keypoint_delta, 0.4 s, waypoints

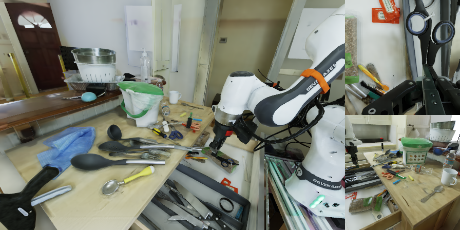R 202 408 463, -6 100 4, -66 -1 -75, 3. Camera 440, 2 44 90, 100 -5 0

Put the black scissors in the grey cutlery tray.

R472631483496499500503500506
